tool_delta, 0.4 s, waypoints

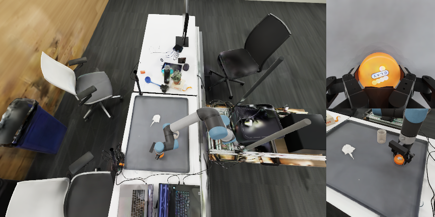R -29 1478 267, 0 100 0, 41 0 91, 67. Camera 1502, 0 89 45, 100 0 0

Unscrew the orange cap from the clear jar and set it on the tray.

R499501512500500500518
